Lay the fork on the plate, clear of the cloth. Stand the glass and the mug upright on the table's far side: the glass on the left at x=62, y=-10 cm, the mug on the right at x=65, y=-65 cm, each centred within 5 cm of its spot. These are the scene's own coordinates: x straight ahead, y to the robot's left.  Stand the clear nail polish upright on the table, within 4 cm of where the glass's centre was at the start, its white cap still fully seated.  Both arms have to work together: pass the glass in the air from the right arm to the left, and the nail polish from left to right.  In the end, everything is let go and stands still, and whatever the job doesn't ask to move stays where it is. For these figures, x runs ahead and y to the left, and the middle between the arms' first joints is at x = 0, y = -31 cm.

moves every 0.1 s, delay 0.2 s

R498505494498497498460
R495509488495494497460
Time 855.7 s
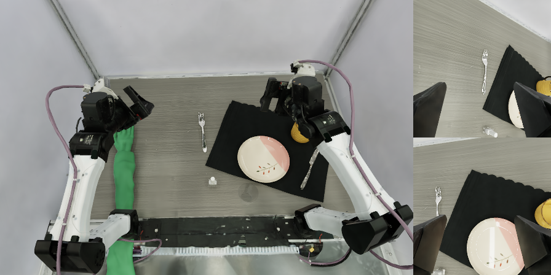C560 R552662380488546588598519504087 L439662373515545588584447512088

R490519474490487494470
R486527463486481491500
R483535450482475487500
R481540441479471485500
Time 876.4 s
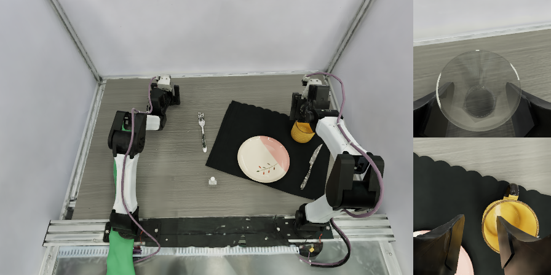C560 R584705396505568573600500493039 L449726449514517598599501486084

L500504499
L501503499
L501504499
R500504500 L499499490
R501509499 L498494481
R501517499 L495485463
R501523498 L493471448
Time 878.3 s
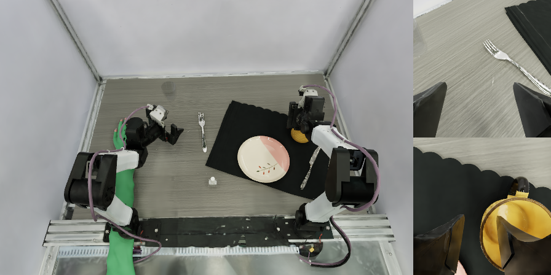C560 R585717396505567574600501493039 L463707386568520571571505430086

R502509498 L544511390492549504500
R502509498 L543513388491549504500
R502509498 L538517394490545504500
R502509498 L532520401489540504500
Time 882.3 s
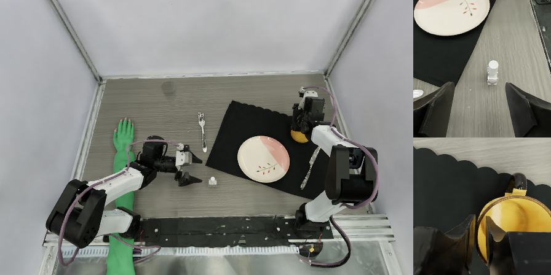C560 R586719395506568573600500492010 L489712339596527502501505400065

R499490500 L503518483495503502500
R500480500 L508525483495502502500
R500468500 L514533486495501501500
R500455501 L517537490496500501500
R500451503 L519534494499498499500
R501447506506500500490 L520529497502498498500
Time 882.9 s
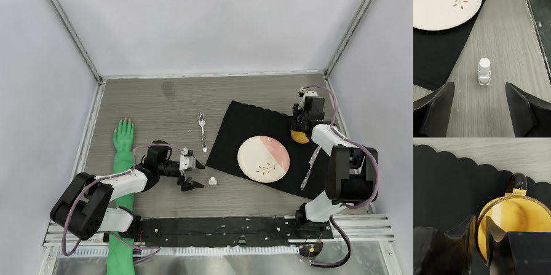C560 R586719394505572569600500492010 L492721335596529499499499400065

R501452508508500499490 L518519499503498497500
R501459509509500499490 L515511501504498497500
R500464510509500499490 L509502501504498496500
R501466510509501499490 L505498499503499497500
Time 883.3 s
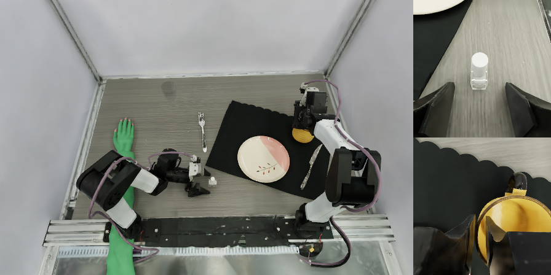C560 R585714393505574567600500493010 L497731334595531500500498400065

R501465511510501499490 L501498496
R501465512510501499490 L500500494
R502464513511501499490 L499502492
R502464513511501499490 L499502492
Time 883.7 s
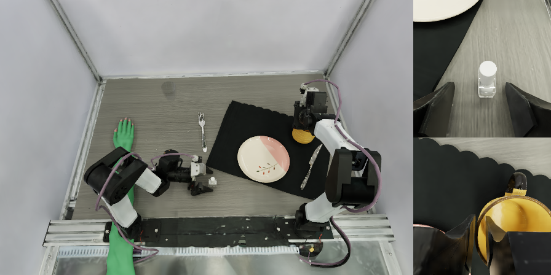C560 R585715392504575566600500493010 L499730336596528503502502400065

R502464513511501499490 L498503491
R501464513511501499490 L498503491
R501464513511501499490 L498503491
R501466513510501499490 L498503491
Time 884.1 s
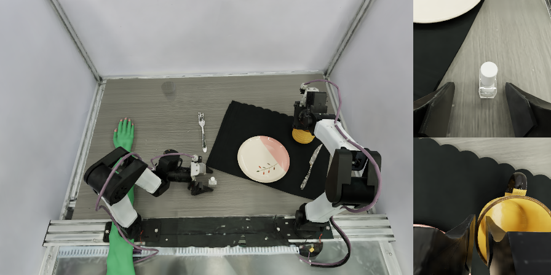C560 R585714392504575566600500493010 L499730336596528503502502400065

R502471511509501499490 L498503491
R502474510508501499490 L498503491
R502476509507501499490 L498503491
R501476509507501499490 L498503491
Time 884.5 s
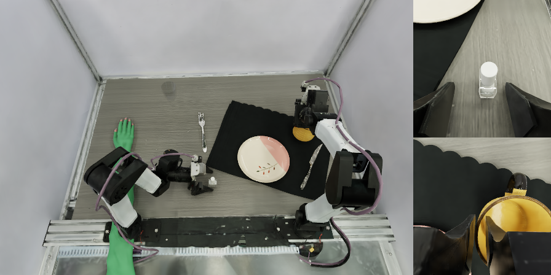C560 R585712393505573568600500493010 L499730336596528503502502400065

R501476509507501499490 L498503491
R502476509507501499490 L498503491
R502476509507501499490 L499503492
R502476509507501499490 L500501494
R502475509507501499490 L500499497
R502476509507501499490
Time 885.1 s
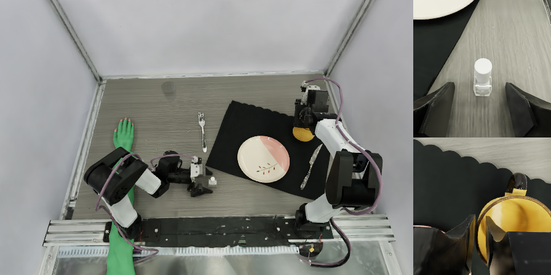C560 R585712393505573568600500493010 L499731334596528502502500400065

R502477509507501499490
R502481507506501499490
R502483507505501499490
R502484507505501499490
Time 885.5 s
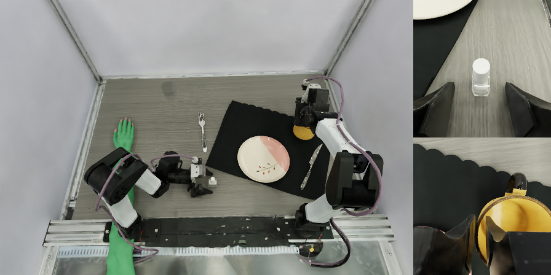C560 R585710394505572569600500493010 L499731334596529502501500400065

R502484506505501499490
R502487504504501499490
R502489504504501499490
R502489504504501499490
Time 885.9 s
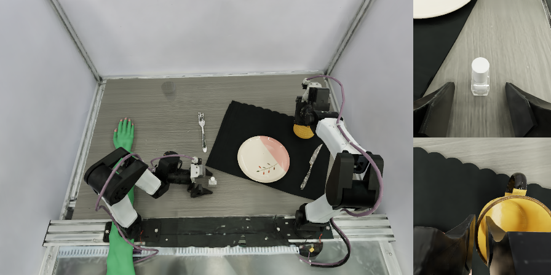C560 R585709394505571570600500493010 L498731334596529501501500400065

R501490504504501499490
R502490504504501499490
R502490504504501499490
R502490504504501499490
R502490504503501499490
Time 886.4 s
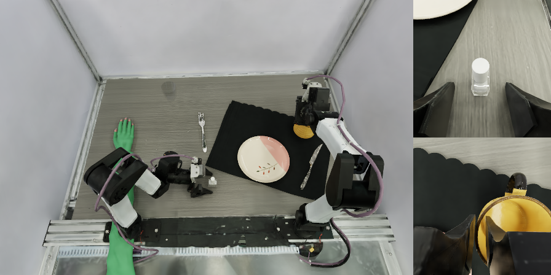C560 R585708394505571571600500493010 L499731334596528502501500400065

R502491504503501499490
R502491504503501499490
R502492504503501499490
R502492504503501499490
R502492504503501499490 L500500500500500500460
R502492504503501499490 L500500500500500500460
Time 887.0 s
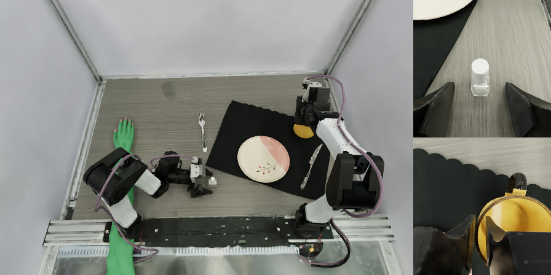C560 R585708394505570571600500493010 L499731334596528501501500400065

R502492504503501499490 L500500500500500500460
R502492504503501499490 L500500500500500500474
R501493504 L500500500500500500478
R501494504 L500500500500500500482
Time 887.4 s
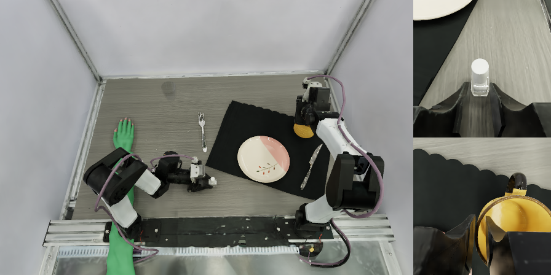C560 R586707394505570571600500493010 L499731334596528501501500400020

R500496503 L500500500500500500482
R500498503 L500500500500500500482
R498499511 L501492501
R496500519501499500490 L502483502
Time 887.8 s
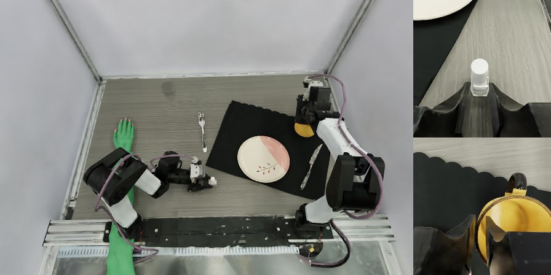C560 R586706395506569572600500492010 L499731334596528501501500400019

R493502538501498500490 L505466505
R490510552499497501490 L508453508500498501490
R487520567497496501490 L514452514500493502490
R485523575496496501490 L517459518499488504490
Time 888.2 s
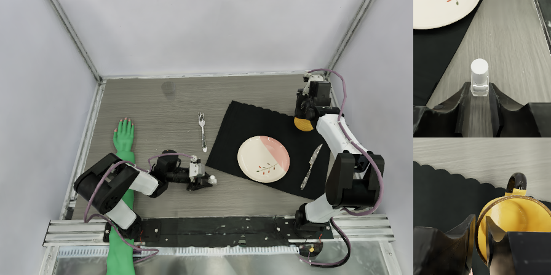C560 R585702401506566575600500493010 L499724334596526502501503400019

R483521579497496501490 L520480525498478507490
R483520579496496500490 L523493533498469508490
R484522570495496500490 L525497540501464508490
R486526563493496500490 L526493547504460506490
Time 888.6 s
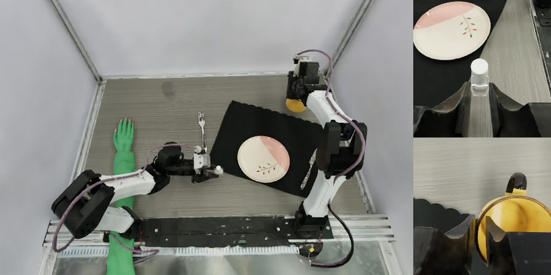C560 R580703430502564577600500498010 L506709337596526512510506401019

R489536546492497500491 L523492551505461505490
R492545534490497500490 L518492550505463504490
R494554515489498500490 L515496547505469503490
R496557506490498500490 L515500544505474502490
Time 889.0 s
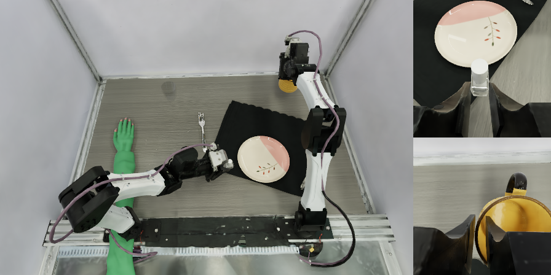C560 R576704452500562579600501500010 L515708345587530538537511408019

R496551497491498500490 L513503537504481501490
R497542496493498500490 L512502530503486500490
R497535496494498500490 L509494523504491497490
R497532497495498500490 L509487518505493496490
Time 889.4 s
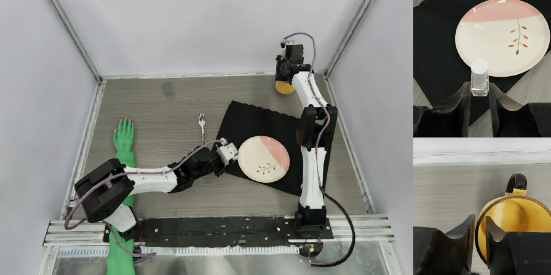C560 R576712455500565576600500500010 L518712352579534551550514415019

R497531497495498500490 L508485515505495495490
R497531497495498500490 L508486514504495496490
R497531497495498500490 L508487513504496496490
R497532496495498500490 L508488512504496496490
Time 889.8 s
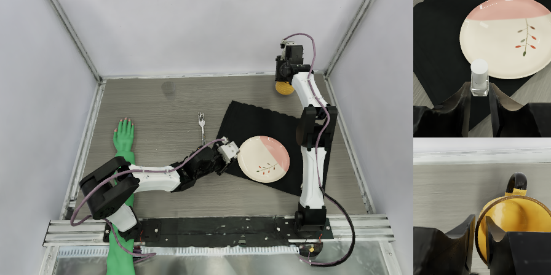C560 R576712454500565576600500500010 L518712354577534554553514416019

R497532496495498500490 L507488512504496497490
R497532496494498500490 L507488512504496497490
R497528497495498500490 L507489512504496497490
R497527497495498500490 L507489512504496497490
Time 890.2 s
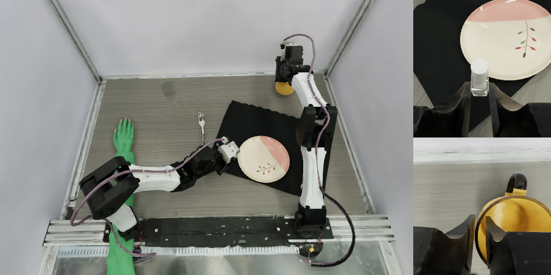C560 R576713454500565576600500500010 L518712354577534554553514416019

R497527497495498500490 L507489512504496497490
R497527497495498500490 L507489512504496497490
R497527497495498500490 L507489512504496497490
R497527497495498500490 L507490510503497497490
R497525497495498500490 L505492507502498498490
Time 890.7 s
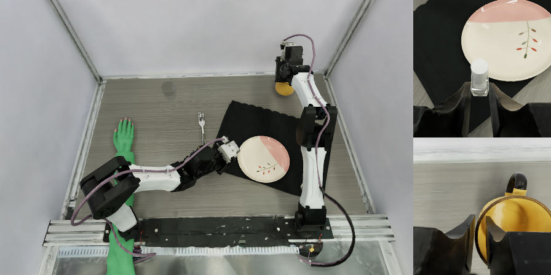C560 R576714454500566576600500500010 L519711355576533556554515417019

R497520497496498500490 L502496503
R497511498
R497503498
R497501498
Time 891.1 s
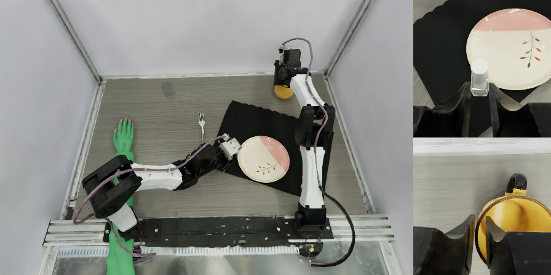C560 R576720454500568573600500500010 L520709357576530558556515419019

R498501498
R498501498
R498501498
R498501498
R498501498
R498501498
R498501498500498500540
R498500499500499500540
R499500498500499500540
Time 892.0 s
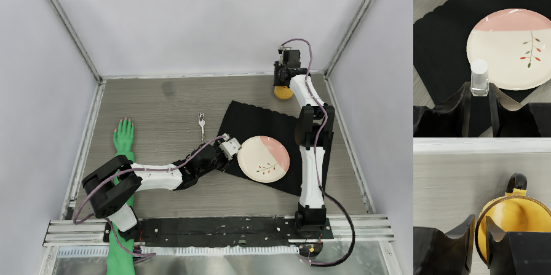C560 R576720454500568573600500501013 L520709357576530558556515419019

R499503494497500500508
R499505492496500500500
R499506491495500501500
R499506491495500501500
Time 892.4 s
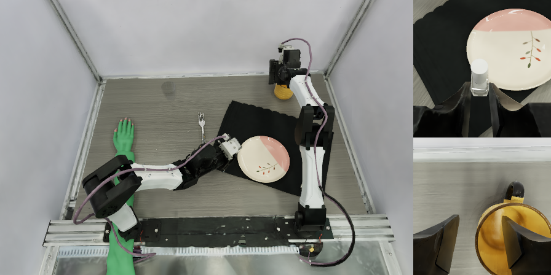C560 R576719456500565576600499501053 L520709357576530558556515419019

R499506491495500501500
R499497487495500501500
R499489484495500501500
R498472477495501501500
R498456470495501501500
R490450454491505504500
R482453442488509507500
R471468424482515510500
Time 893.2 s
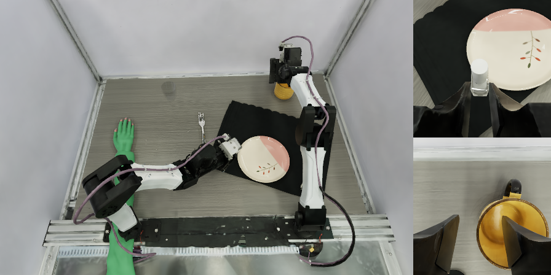C560 R575710453499565576600499502053 L520709357576530558556515419019

R465485412477520513500
R463497403472524515500
R464500400471527515500
R468498399471529515500
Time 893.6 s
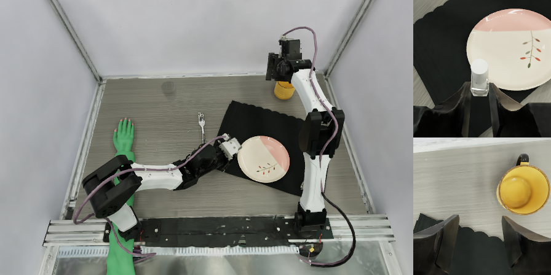C560 R565698438499570571600508494053 L520709357576530558556515419019

R469496397470531514500
R470494396470531514500
R471494395469531513500
R472496393468531513500
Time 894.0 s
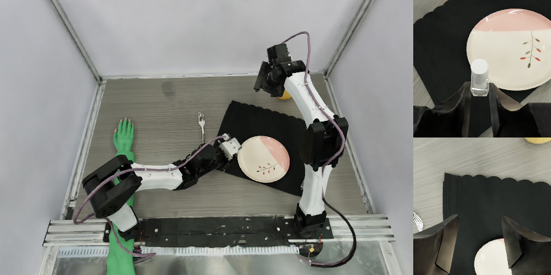C560 R549693412499584555593521469053 L520709357576530558556515419019

R472495392468532512500
R473495394468531512500
R473494396468530511500
R477496405470528510500
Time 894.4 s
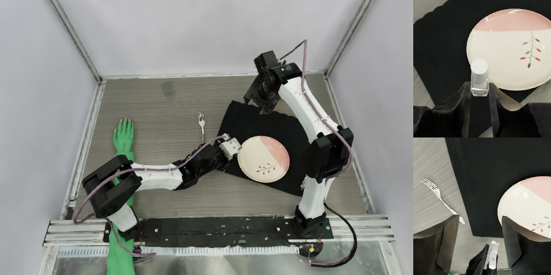C560 R538689390496592540582526448053 L520709357576530558556515419019

R481497413471526508500
R486508427474522505500
R490516440477518502500
R497522456481513499500
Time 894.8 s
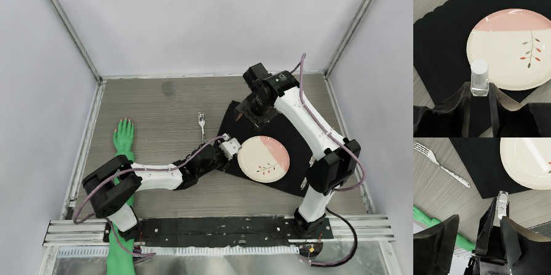C560 R526684367488596524565526428053 L520709357576530558556515419019

R502522468485510497500
R506516478489508497500
R508510482491506497500
R509505483492505497500
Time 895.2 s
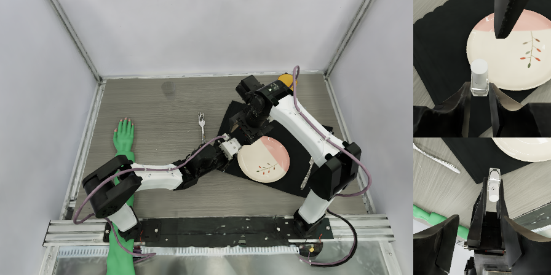C560 R522690360488598515559520421053 L520709357576530558556515419019

R510503482492504496500
R511504481491503496500
R511504481491503496500
R511505481491503496500
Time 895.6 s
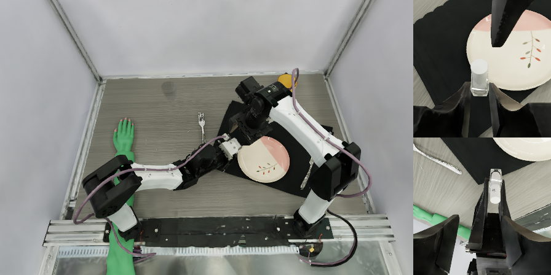C560 R522690360487598516557521421053 L520709357576530558556515419019

R511504481491503496500
R511505482491503495500
R512505481491503495500
R512505482491503495500
R512505482491503495500
R512505481491503495500
R512505482491503495500
R512505482491503495500
R512505481491503495500
R512505482491503495500
R512505481491503495500
R512505481491503495500
R512505482491503495500
R512505482491503495500
R512505482491503495500
R512505481491503495500
R512505482491503495500
R512505482491503495500
R510513483491503495500
R509520483491502495500
R507530485491502495500
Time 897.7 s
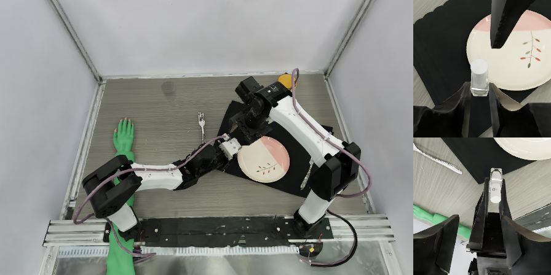C560 R521690360487598516557521420053 L520709357576530558556515419020

R504534488493502496500
R503529491494502497500
R503524492495502498500
R504514492495502498500
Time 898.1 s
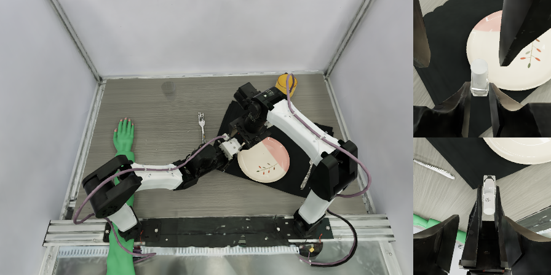C560 R522698359489599512557517420053 L520709357576530558556515419020

R505510491495502497500
R506507489494502497500
R507507487493502496500
R508507486493502496500
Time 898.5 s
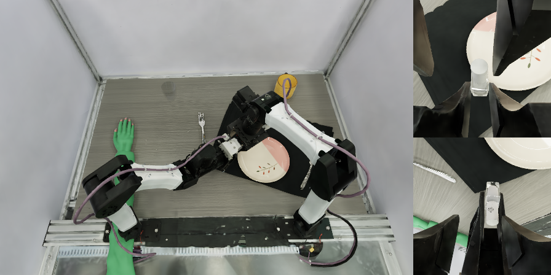C560 R520700360487598514557519420053 L520709357576530558556515419019

R509507486493502496500
R509507486493502496500
R509508486492502496500
R509508486492502496500
R509507485492502496500
R509507485492502496500
R509507485492502496500
R510508486492502496500
R509508485492502496500
R509507486493502496500
R509507486493501496500
R509506487493501496500
R509506487493501496500
